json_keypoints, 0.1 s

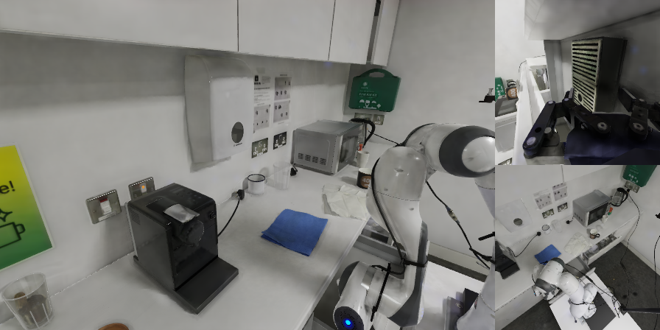R 303 37 -148, 1 -85 -52, 0 52 -85, 80. Camera 226 789 590, 61 -71 -36, -76 -65 0
{"arm": {"points": [302.4, 139.5, -84.7, 303.1, 11.2, -105.2, 302.9, 63.4, -190.0]}}

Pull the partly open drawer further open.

{"arm": {"points": [302.6, 139.0, -86.1, 305.7, 10.5, -105.0, 304.4, 61.5, -190.3]}}
